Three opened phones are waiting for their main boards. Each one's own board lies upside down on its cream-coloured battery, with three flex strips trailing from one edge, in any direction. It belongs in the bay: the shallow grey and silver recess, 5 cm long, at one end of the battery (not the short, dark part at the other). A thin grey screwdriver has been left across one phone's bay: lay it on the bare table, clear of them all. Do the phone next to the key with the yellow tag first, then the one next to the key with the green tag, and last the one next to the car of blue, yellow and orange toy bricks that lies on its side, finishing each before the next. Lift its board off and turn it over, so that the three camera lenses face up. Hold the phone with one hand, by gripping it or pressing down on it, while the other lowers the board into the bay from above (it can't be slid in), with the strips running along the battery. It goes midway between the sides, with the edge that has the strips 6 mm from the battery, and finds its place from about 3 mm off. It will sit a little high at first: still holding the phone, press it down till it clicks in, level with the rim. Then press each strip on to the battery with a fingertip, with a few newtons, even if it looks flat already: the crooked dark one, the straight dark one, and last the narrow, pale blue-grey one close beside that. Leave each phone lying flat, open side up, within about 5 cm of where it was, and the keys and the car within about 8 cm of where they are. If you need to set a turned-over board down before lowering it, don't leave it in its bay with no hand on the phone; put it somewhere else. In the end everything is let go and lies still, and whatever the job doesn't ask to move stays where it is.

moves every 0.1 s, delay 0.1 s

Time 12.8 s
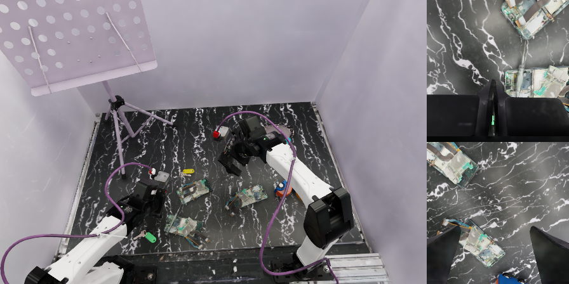C557 R510703364444578529543497590091 L442728329518584552596497471001

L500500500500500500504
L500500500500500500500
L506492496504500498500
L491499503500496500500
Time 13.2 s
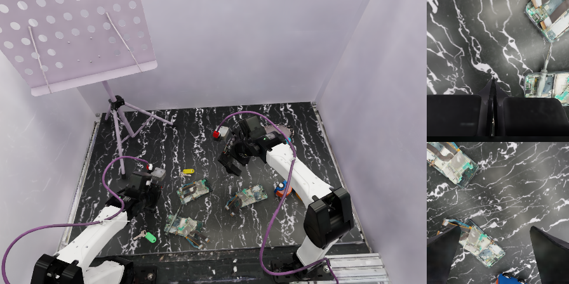C557 R510703364444578529543497590091 L437730332516586548595499469000

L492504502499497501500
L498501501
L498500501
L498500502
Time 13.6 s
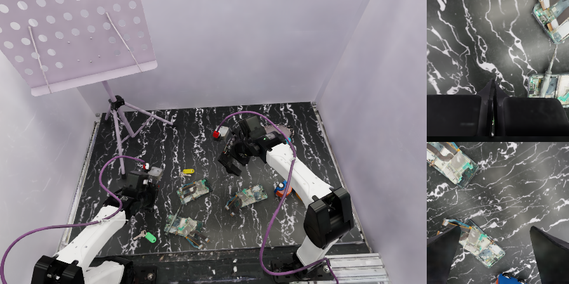C557 R510703364444578529543497590091 L435731332515587547596499472000

L506498497501498499532
L513497493502497498532
L529495484503499496528
L541494476504503494500
L545500470501503494500
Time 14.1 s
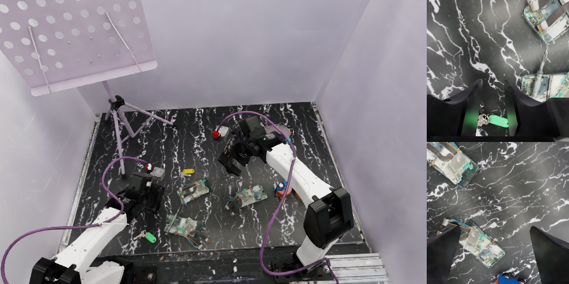C557 R510703364444578529543497590091 L441729331517585549595498470032

L543506470498502495500
L527516479494498500500
L514524486491496504500
L501526493491495506500
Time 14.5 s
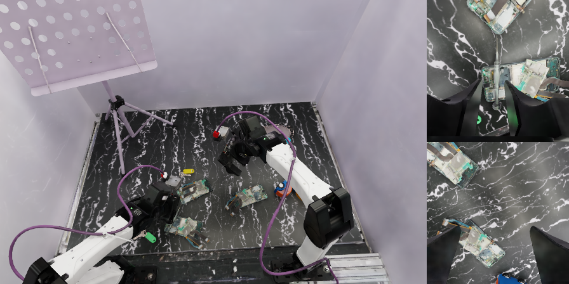C557 R510703364444578529543497590091 L454729323524585547593494463033

L498520496494496505500
L499509499498497502500
L500504500
L501503500
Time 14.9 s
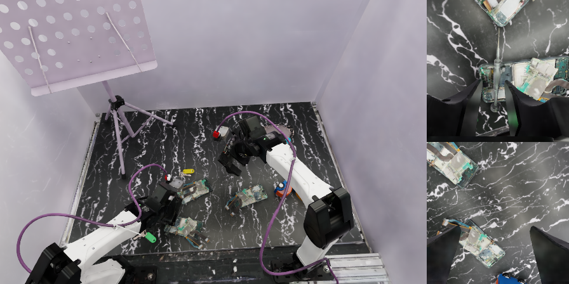C557 R510703364444578529543497590091 L454735322519589541594496466033

L501503500
L501503500
L501503500
L501502500
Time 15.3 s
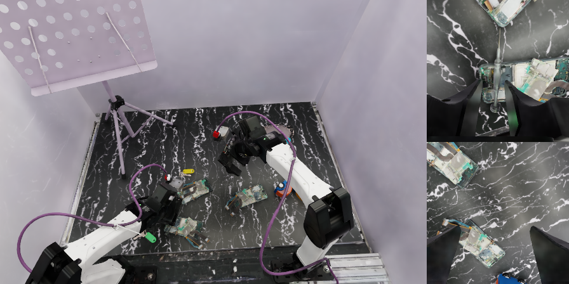C557 R510703364444578529543497590091 L454735322518589541594496467033

hold
hold
L499501499
L499502498
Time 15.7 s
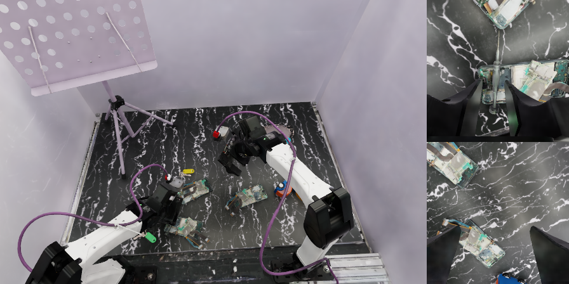C557 R510703364444578529543497590091 L454735322518589542594496467033

L499502498
hold
hold
hold
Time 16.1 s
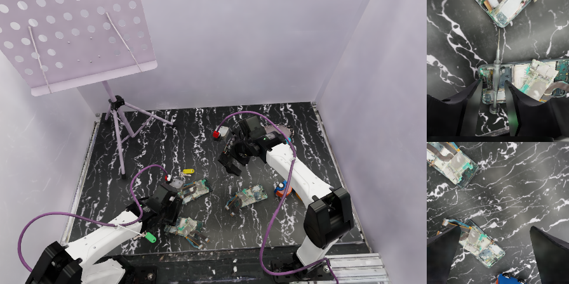C557 R510703364444578529543497590091 L454736322518589541594496467033

hold
L500505497498500502494
L500510494496500503494
L500513492495500504493
L500510494496500503500
L498508496497499503500
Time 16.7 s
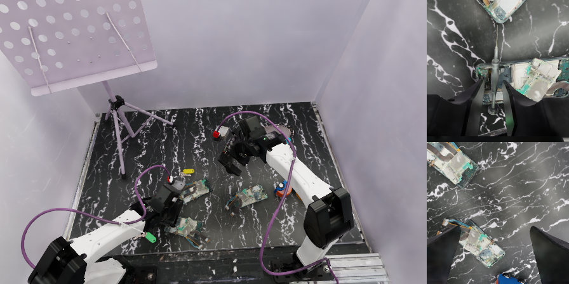C557 R510703364444578529543497590091 L454738320516591538594497467027

L497507497497499503500
L497508497496499503500
L497508497497500503500
L497507497497500502500
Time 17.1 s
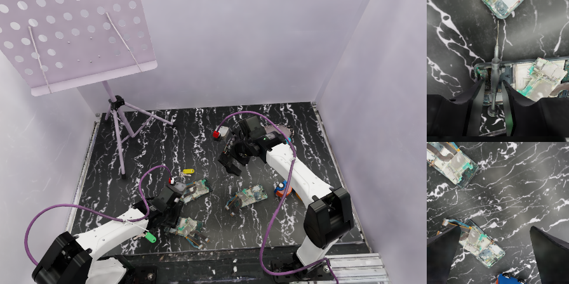C557 R510703364444578529543497590091 L454741319513593535594499467026

L498506497497500502500
L498504498
L498503498
L499502499
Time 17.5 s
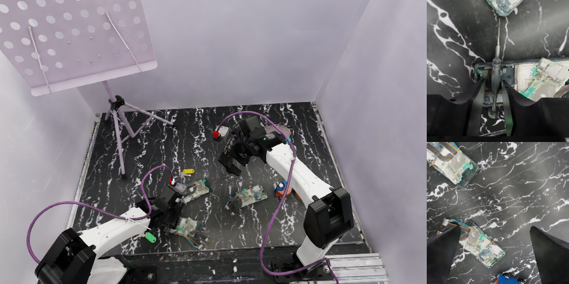C557 R510703364444578529543497590091 L453742319512594533595500467026

L499502499
L499502499
L499502499
L499501499
L499502499
L499501499
L499501499
L499502499
L499501499
L499502499
L499501499499500501494
L499501499499500501494
L499501499499500501487
L497502499499500502488
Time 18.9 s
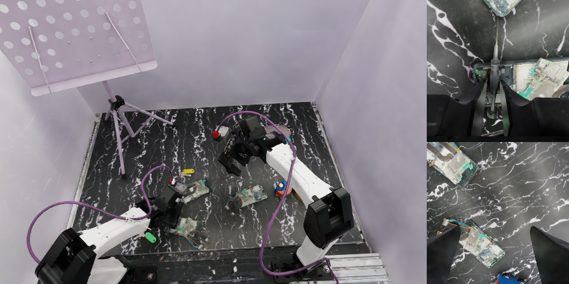C557 R510703364444578529543497590091 L454742319513594533594499467020

L497501499499500502489
L496501499499500502493
L495501498499500502494
L496501498499500502495
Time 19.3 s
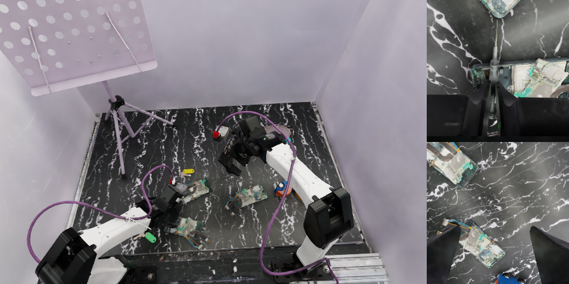C557 R510703364444578529543497590091 L454742319513594533594498467008

L496501498499500502495
L496501498499500502504
L496501498
L496501498
L496501498
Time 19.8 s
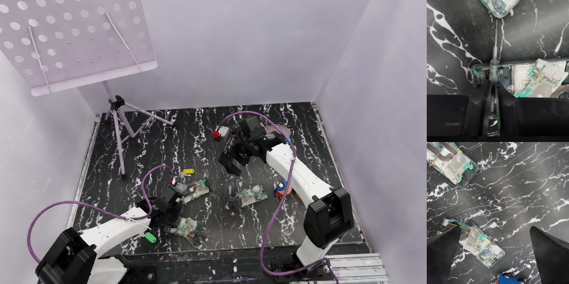C557 R510703364444578529543497590091 L454742319513594533594498467008

L496501498
L496501498
L496501498
L496501498
L496501498
L496501498
L496501498
L496501498
L496501498
L497497500501500501500
L499493501503500499500
L499482504507500496500
L500471506511500492500
L488462518516501490500
L476459530518501490500
L457473544514500495500
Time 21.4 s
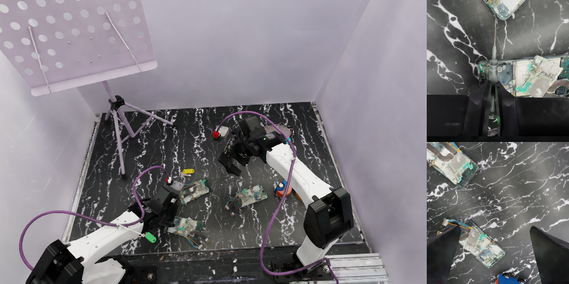C557 R510703364444578529543497590091 L452736321516589542595498469008

L449487551508501501500
L456504549500506503500
L469509549498511502500
L490509540498513499500
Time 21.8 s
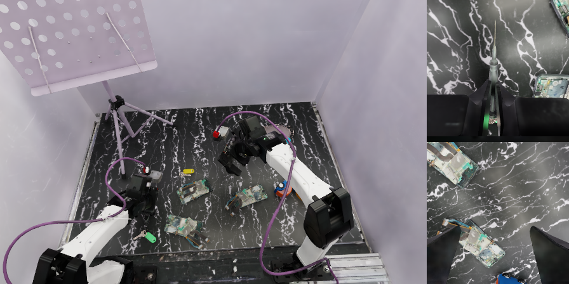C557 R510703364444578529543497590091 L432737331507591541598503478008

L502509530500512497500
L510506520501510496500
L511504515501507495500
L511503512502505495500
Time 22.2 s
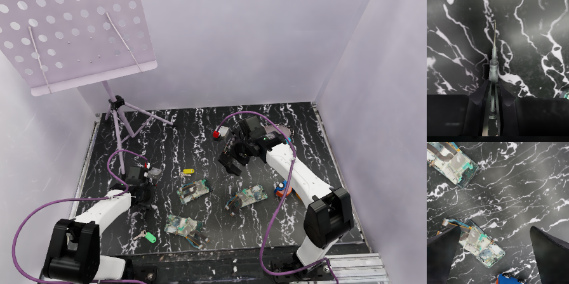C557 R510703364444578529543497590091 L428743335507595532596503471008

L510505510501504495500
L510505509502503494500
L510504509503503494500
L510504510503503494522
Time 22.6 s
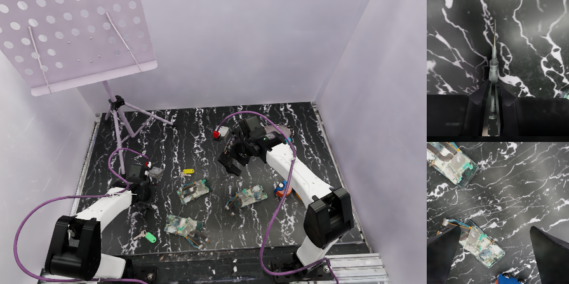C557 R510703364444578529543497590091 L428743336507595530595503470008

L510504509503503494522
L510505509503503494519
L500500500500500500500
L500500500
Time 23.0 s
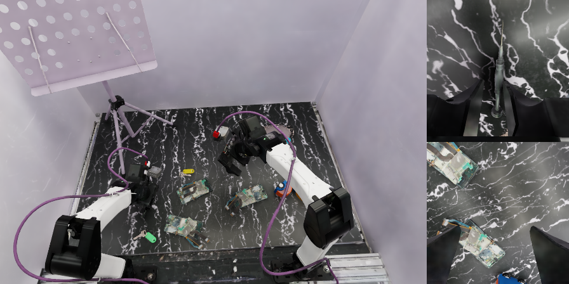C557 R510703364444578529543497590091 L426743336504595531595506470029

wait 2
R494503499501495498500 L503489503505501498500
R488506497503490495500 L504477506509501497500
R473513494504481492500 L504454503515500495532
R459518491505475489500 L505432500521499493532
R448521490506471488500 L507421496523499492539
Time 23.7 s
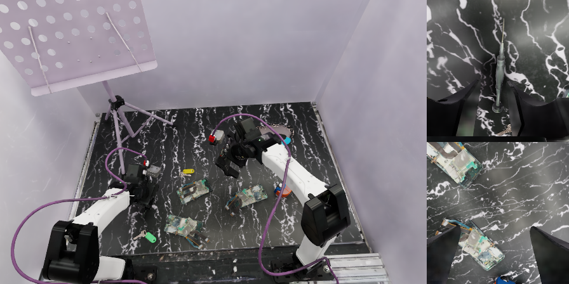C557 R506707362445580524534496594091 L426738337504593536595507471048

R444522491506470489500 L508420492521499491517
R445523491507470489500 L508433490514499491512
R446525491507470489500 L508440492510499492500
R452527492507472490500 L508455494505499493500
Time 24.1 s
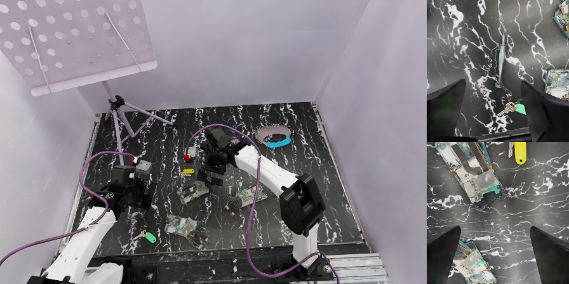C557 R487717357448585510504491599091 L426717334507584553596509474076

R457527492507473490500 L508466496501499493500
R474528495504481491500 L508477498500499494500
R486527498501487492500 L509483500501500494500
R497520500500493493500 L509486502503501494500
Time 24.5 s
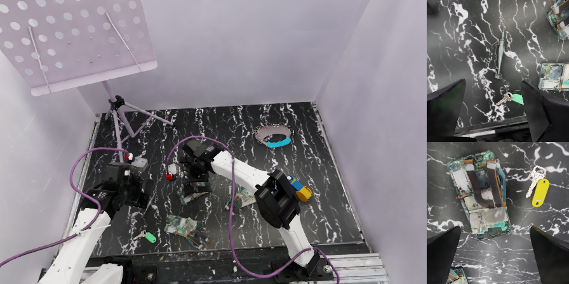C557 R474729353454589501478488597091 L425710332507585552597507476076

R500513501499496495500 L509485504504501494500
R501503502501497497500 L509484506506501494500
R501496503 L510484507506501494500
R500493503 L509485507506501495500
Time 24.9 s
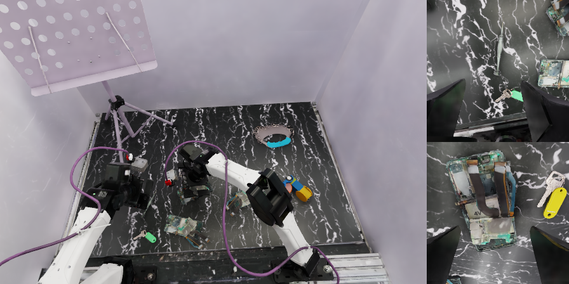C557 R474736352459591497474491596091 L426710331507586551597506476076

R500493503 L507487506505501496500
R500492503 L505491504504501497500
R500492503 L503495503503501498500
R500493502 L502498503
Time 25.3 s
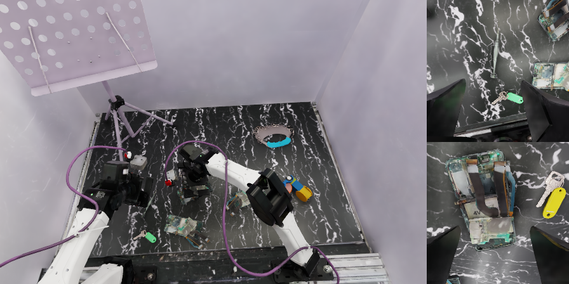C557 R474735352459591498474491596091 L427707332511584554597503476076

R500495501 L501500503
R501498499 L500501502
hold
L499502500
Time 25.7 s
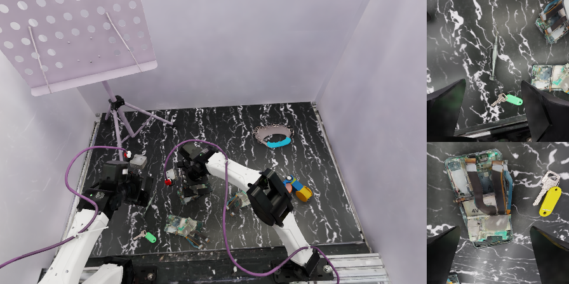C557 R474734353459591498473490596091 L428706333512582555597503475076

L499502499
R499498501 L499502499
R499498501 L499502499
R499498501 L499502499
L499502499
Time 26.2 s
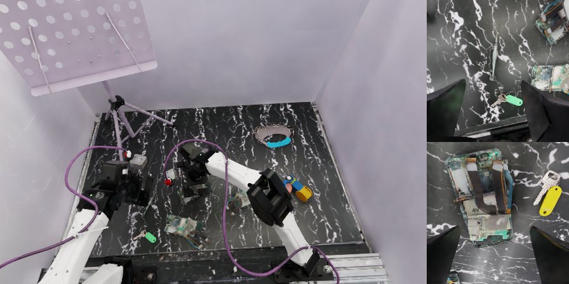C557 R474734353459591498473490596091 L428706333512582556597503475076

L499502499
L499502499
R500506499498501499481 L499502499
R501512498497501498481 L499502499
R502517498497501497486 L499502499
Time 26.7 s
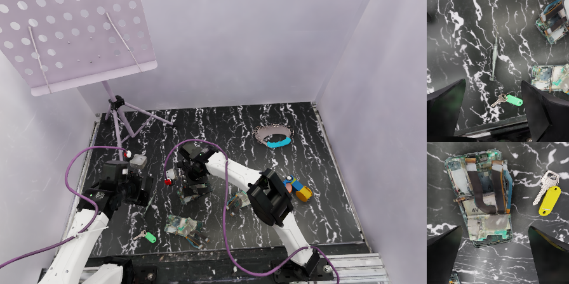C557 R474734353459591498473490596080 L428706333512582556597503475076

R503523496496501496500 L499502499
R504523496496501496500 L499502499
R504521497496501496500 L499502499
R504519497496501496500 L499502499
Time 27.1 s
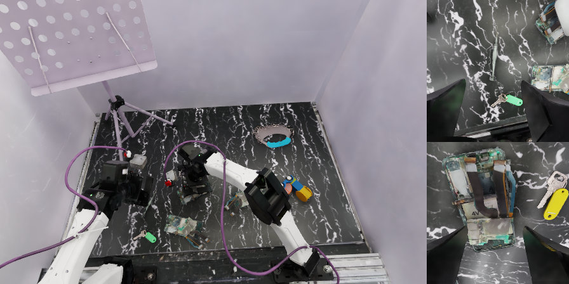C557 R474737353461592496472492596073 L428706333512582556597503475076

R504519496496501496500 L499502499
R504518496497501497500 L499502499
R503515497497501497500 L499502499
R503511498498501498500 L499502499
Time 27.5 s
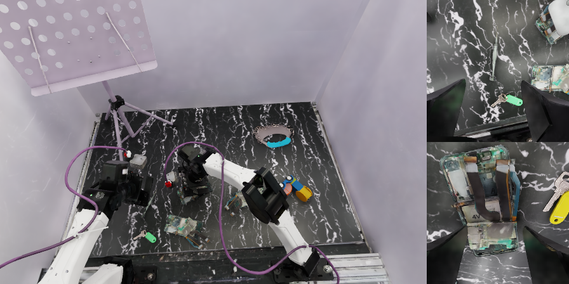C557 R474740352463593495472494596073 L428706333512582556597503475076

R502507498499501499500 L500502499
R502507498 L500502499
R502507498 L500502499
R502507498
R502507498
R502507498
R502507498
R502507499
R502507498
R502507499
R502507498
R502507499
R502506498
R502506498
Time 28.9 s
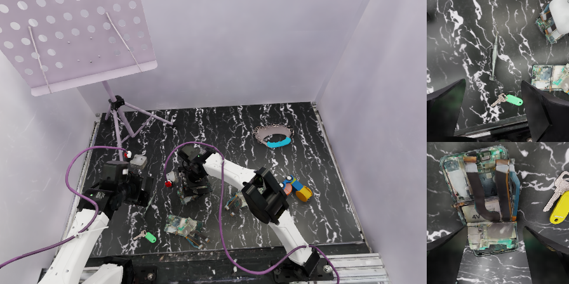C557 R474740352463593495473494596073 L428707333512583555597503475076

R502506498
R503508498
R503510498498500498500
R503514497498500498500
R504517497497500497500
R504520496496500496500
R505521496496500496500
R504517496497499497500
R503513497498499498500
R503513497498499498500
R503513497497500497500
R503513497497500497500
R503513497498499498500
R503513497498499497500
R503513497497499497500
R503513497497500497500
R503513498498500497500
R503513497498500498500
R503513497498500498500
R503513498497500497500
R503513497497500497500
R503513497498500497500
R503515497497499497500
R504517497497500497500
R505521496496500496500
R505524495496499496500
R505527495495499495500
R506528494495500495500
R505524495496500496500
R504520496496499496500
R504520496496499496500
R504520496496499496500
R504520496496499496500
R504520496496500496500
R504520496496500496500
R504520496496499496500
R504520496496499496500
R504520496496499496500
R504520496496499496500
R504520496496500496500
R504520496496500496500
R504520496496499496500
R504520496496499496500
R500500500500500500500
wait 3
R499494501501500501500
R498487502502500502500
R499484503502500503500
R500480504501500503500
R501480504
R500481503500500503500
R501484502499500502500
R501487502
R501488502
R501490501499499501500
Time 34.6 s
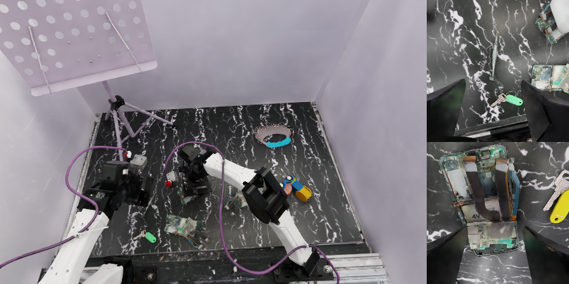C557 R475740353463593495473494596073 L428707333512583555597503475076

R501493500498499501500
R500492500
R500492500
R500492500
R500492500
R500492500
R499492501
R498492502
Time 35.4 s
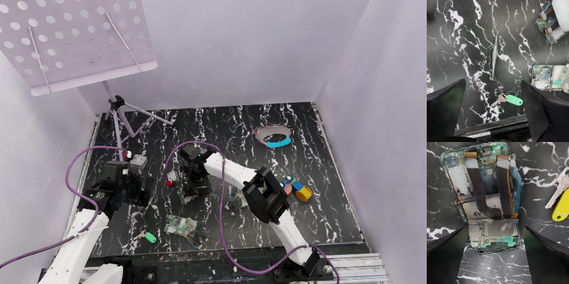C557 R476740352463593494474496596073 L428707333512583555597503475076

R498495501
R498498499
hold
hold
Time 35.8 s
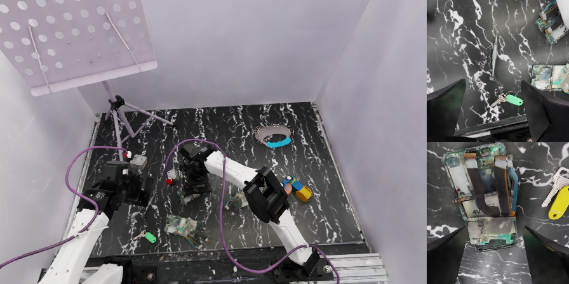C557 R475738353462592493474496596073 L428707333512583555597503475076

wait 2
R500503500500500499500
R500507499
R500509499499500498500
R501510499
R501512498498500498500
R501512498
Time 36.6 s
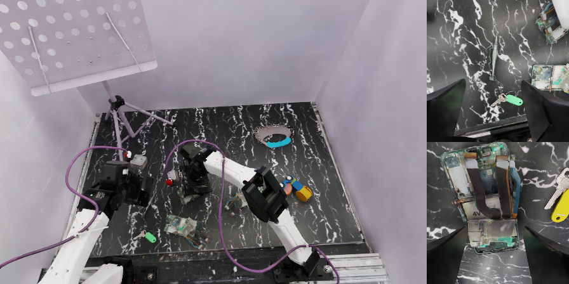C557 R475740352463593492473498596073 L428707333512583555597503475076

R501512498498500498500
R502514498498500497500
R501509499499500498500
R500505499500500499500
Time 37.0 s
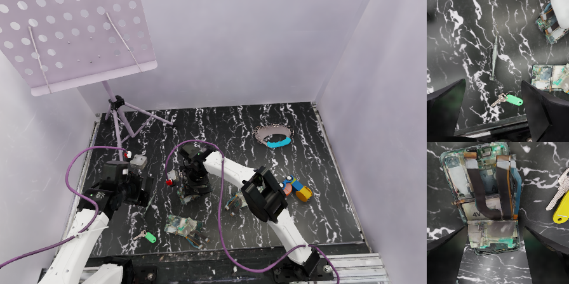C557 R475740352464593491473499596073 L428707333512583555597503475076

R500505499
R500505499
R501505499
R501505499
R501505500
R501505500
R501505500
R501505500
R501505500
R501505500
R501505500
R501504500
R502504500
R502504501500501499495
R501504500500500499495
R501504500500500499490
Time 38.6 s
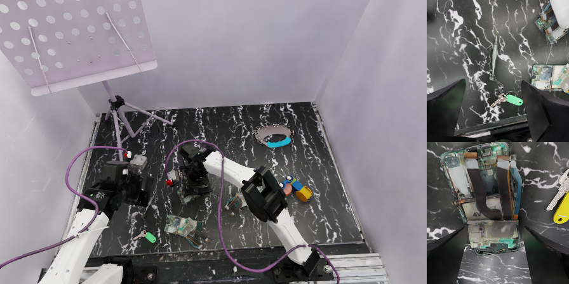C557 R475740352464593491473499596071 L428707333512583555597503475076

R501504501501500499490
R501504502501500499490
R502504501500500499490
R503503500500500499490
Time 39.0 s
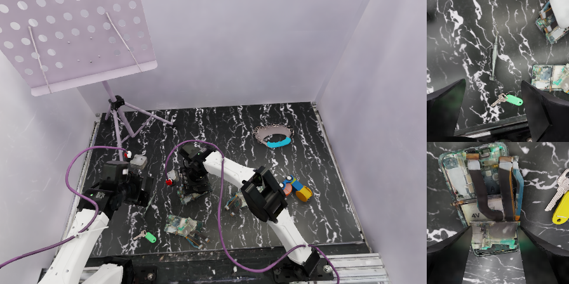C557 R475741353464593492473498596060 L428707333512583555597503475076

R503503499500500499495
R502503499500500499495
R502503499500500499495
R502503499499500499505
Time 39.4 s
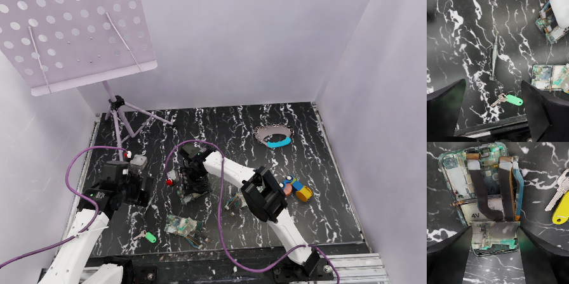C557 R475741353463593492473498596060 L428707333512583555597503475076

R502503499
R502503499
R502503499
R502503499
R502503498
R502503498
R502503499
R502503499
R502503499
R502503499
R502503499
R501496500501500500500
R500490500502500501500
R499477502503502504500 L500499500504496496500
R498463504504504506500 L500499500508493492500
R498454507501515512500 L501498502515488484500
R497445509499525517500 L504492507521484477500
R497439512495534524500 L509488515526483469500
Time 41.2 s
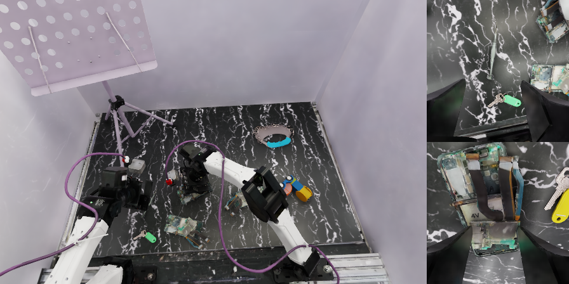C557 R476740353462592493478498597060 L427710330512580559598499481076

R494433516493540530500 L515485522528484464500
R490433518491541535500 L522484528527487459500
R487435519489540537500 L527480532525490456500
R484437519487538539500 L534475538521495453500
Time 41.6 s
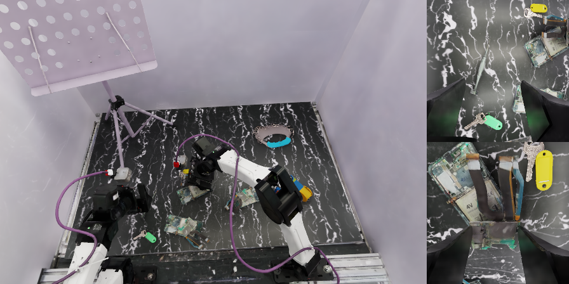C557 R479734356447585503515505599060 L429712332519561577597474496076

R483436521485536541500 L538472541517498452500
R483434522484533543500 L542470543512503452500
R483431523483531544500 L543471543508506452500
R484429524482527546500 L544469542505509453500
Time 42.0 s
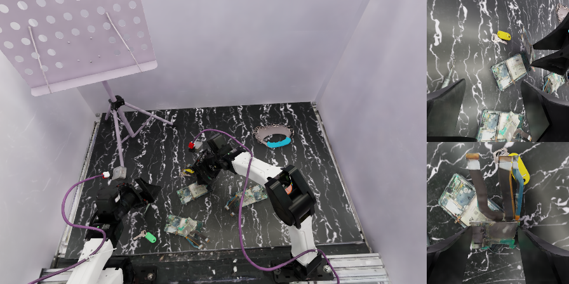C557 R480730361429570513546530583060 L438714342535543583579438499076

R484428524482524547500 L543467541504511454500
R485428524481520549500 L543464538503515455500
R486427524480517549500 L545458537505517455500
R487430523479512550500 L543453536507520459500
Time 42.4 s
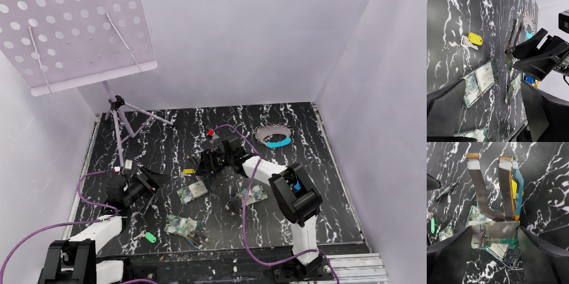C557 R479725367415547523551564557060 L448719353554534577547412505076

R489438521477508549500 L541449534510521462500
R492449516476503545500 L539450526513521470500
R494452511476499542500 L538454519514519477500
R495450507481496537500 L532460510513514485500
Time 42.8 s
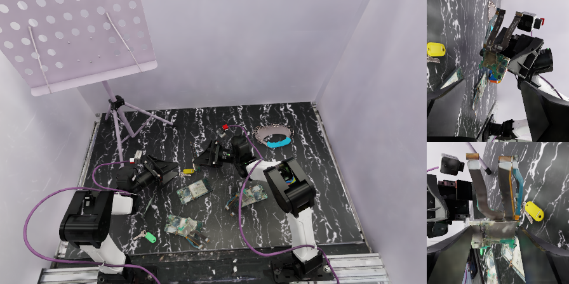C557 R476720373406520527527592528060 L458716364572514568516401503076

R497449504486495533500 L526465506512510491500
R498450503492494526500 L516472503510506495500
R499450504497495521500 L508478503508504497500
R499451505502496515500 L504483503507503498500
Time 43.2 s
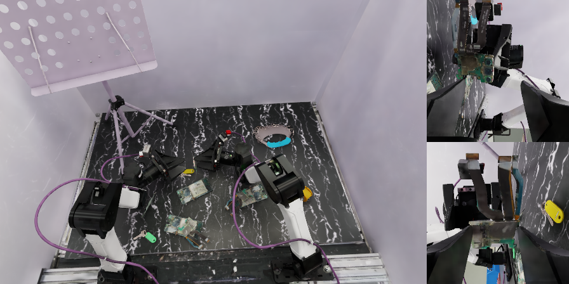C557 R475720373403503524504600504060 L465711366578504563508400496076

R500454506506497511500 L503484503506502498500
R500459506507498508500 L503484503507502498500
R500463507508498507500 L503484503506502498500
R500466507508499506500 L503486503506502498500
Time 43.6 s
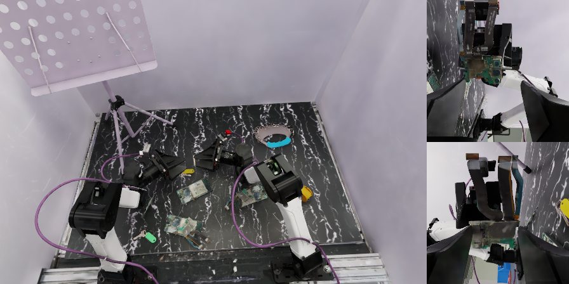C557 R475716373403497522497600501060 L466710366578503563507400495076

R500470507507499505500 L502491501504502499500
R500480503505499503500 L502496499
R500488500
R499492499
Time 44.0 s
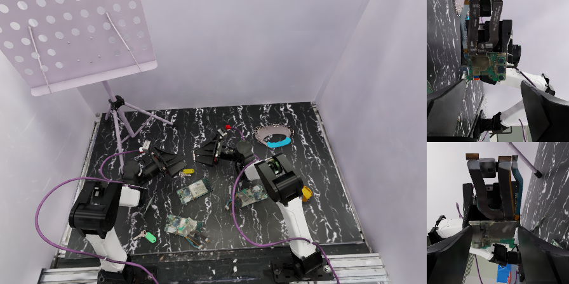C557 R475710375403491521492600506060 L466706367579499561506401490076

R500494500 L500502500
R500494500 L499502501
R500494500 L499502501
R500494500 L499502501
R500494500
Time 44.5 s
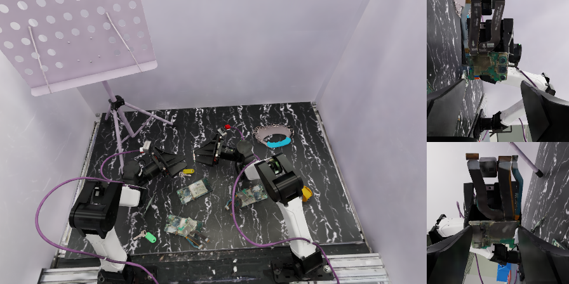C557 R475710375403491520492600506060 L466707367579499561506401490076

R500496500
hold
hold
R500502501
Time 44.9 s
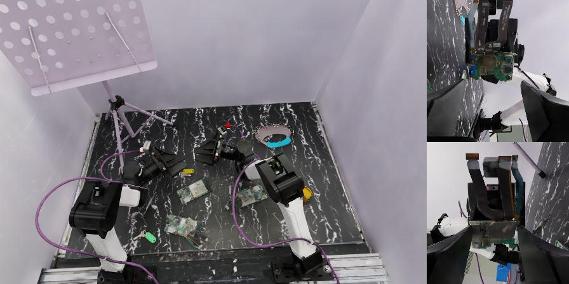C557 R475708375403490520491599507060 L466707367579499561506401490076

R500502501
R499502501
R499502501
R500502501
R500502501
R500503500
R500502500
R500502500
hold
L507500501
L512501501
L514501502
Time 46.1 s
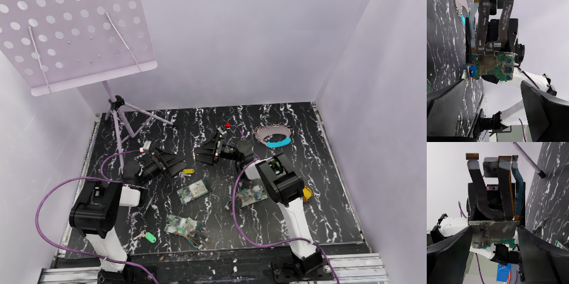C557 R475708375403490520492599507060 L467707367580499561506401491076

L511502502
L508501505
L506500507500497500500
L508500507
